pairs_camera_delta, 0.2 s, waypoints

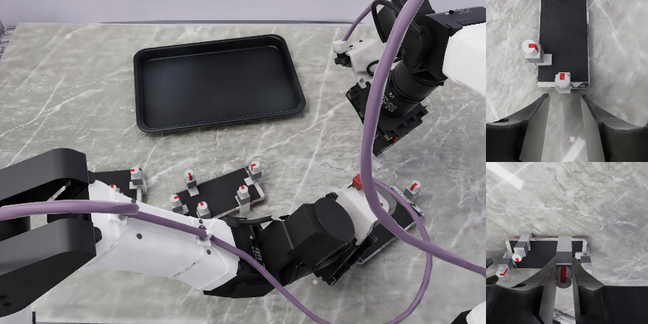R 218 -29 727, -18 34 92, 81 -49 34, 16. L 154 125 696, 69 -12 72, 58 67 -45, 36. Camera 711, 0 -57 -82

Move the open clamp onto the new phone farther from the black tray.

R: grip=-16 | L: position x=+2 y=-3 z=-3 rotation rx=+0.1 ry=+0.8 rz=-0.7 grip=+1
